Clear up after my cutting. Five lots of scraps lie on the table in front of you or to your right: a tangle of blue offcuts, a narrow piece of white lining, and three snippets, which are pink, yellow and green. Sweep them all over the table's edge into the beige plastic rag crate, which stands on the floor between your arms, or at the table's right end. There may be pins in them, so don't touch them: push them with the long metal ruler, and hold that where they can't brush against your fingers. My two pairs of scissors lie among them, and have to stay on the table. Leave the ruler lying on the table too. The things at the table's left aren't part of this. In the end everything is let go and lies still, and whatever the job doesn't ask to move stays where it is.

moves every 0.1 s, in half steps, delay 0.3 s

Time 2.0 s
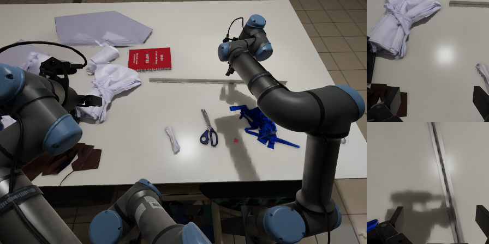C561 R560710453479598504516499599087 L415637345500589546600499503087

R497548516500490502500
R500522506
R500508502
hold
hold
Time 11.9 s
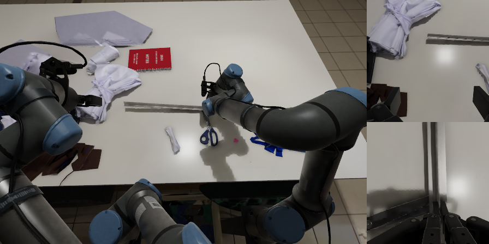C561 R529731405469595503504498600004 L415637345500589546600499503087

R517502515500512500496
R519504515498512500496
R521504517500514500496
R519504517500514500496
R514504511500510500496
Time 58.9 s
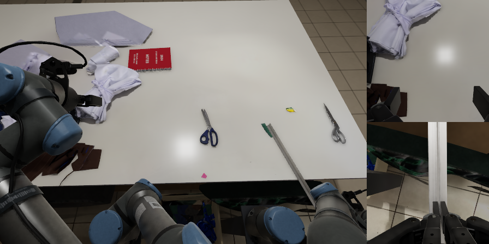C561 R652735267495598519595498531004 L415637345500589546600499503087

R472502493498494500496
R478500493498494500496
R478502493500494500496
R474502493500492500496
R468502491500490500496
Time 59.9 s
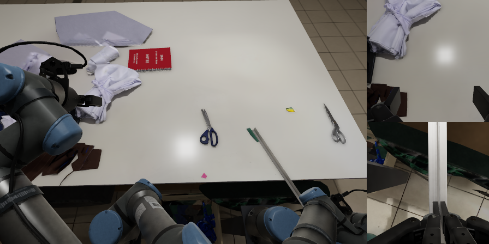C561 R640734264494598517591499541004 L415637345500589546600499503087

R476502493498488500496
R476502493498488500496
R480502491498488500496
R480502489500488500496
R482502491500488500496
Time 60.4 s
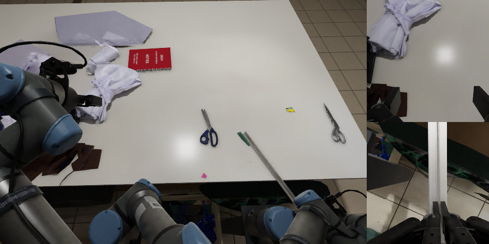C561 R635735262492598516587499549004 L415637345500589546600499503087

R484502491500488500496
R486502491498486500496
R486502491498486500496
R488502493498486500496
R490502494500486500496
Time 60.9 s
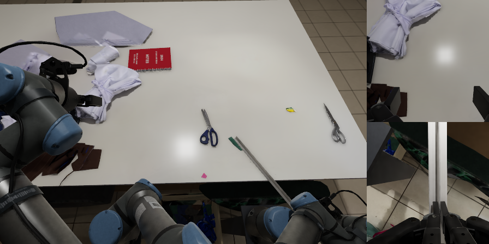C561 R632735261491598515582499557004 L415637345500589546600499503087

R492502496498486500496
R494500496500486498496
R496500498498486500496
R496502498500486500496
R498502500498484500496
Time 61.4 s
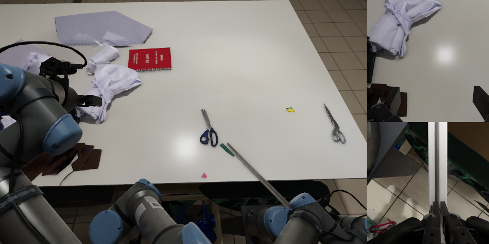C561 R630735260490599513575499566004 L415637345500589546600499503087

R500502502500484498496
R500502504498484500496
R500500504500486500496
R500500506498484500496
R502500506500484498496
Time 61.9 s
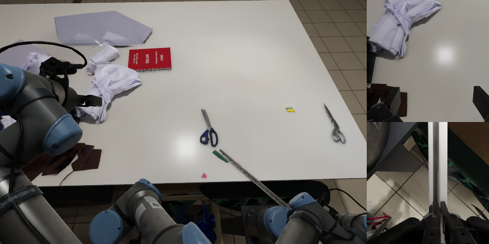C561 R630735260490599511567499574004 L415637345500589546600499503087

R504500510500482498496
R504500510500482500496
R503500512498482500496
R505500512498482500496
R505500516500482498496
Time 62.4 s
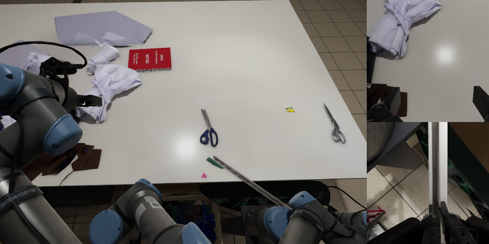C561 R630735261489599509557499582004 L415637345500589546600499503087

R505500516500480500496
R505500520500480500496
R507500520498480500496
R507500522500480498496
R507500522500480498496
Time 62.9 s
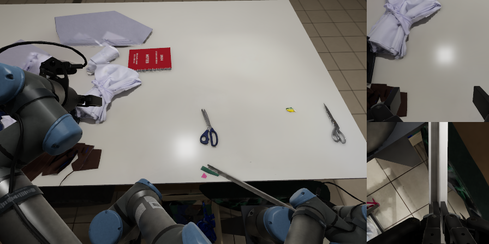C561 R632735265488599507544499590004 L415637345500589546600499503087

R505500524500480500496
R505500524498482500496
R505500524500482500496
R505500522500484498496
R503500518500488500496
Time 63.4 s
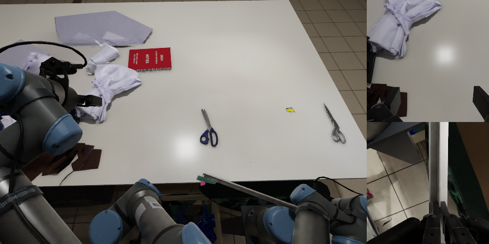C561 R633735270487599505530499596004 L415637345500589546600499503087

R501500516500488500496
R501500516500488500496
R501500518500488498496
R502488510498494500496
R500476504
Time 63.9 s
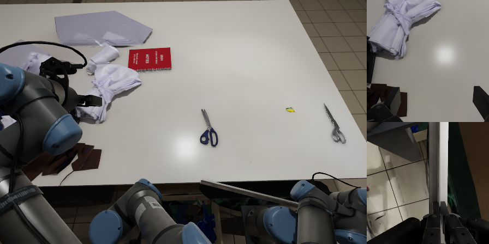C561 R634735275488599503519499598004 L415637345500589546600499503087

R500468500
R498468500498500502496
R500476500
R500486500
hold
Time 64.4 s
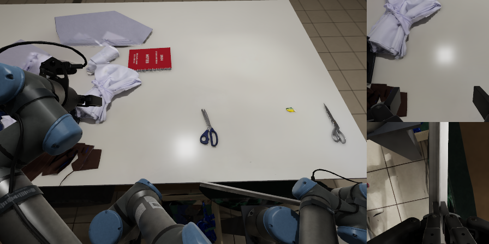C561 R634730276487599502516500599004 L415637345500589546600499503087

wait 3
R506496504500504500496
R523486519500516500496
R552474538500534498496
R582468556500550498496
R609468567500562498496
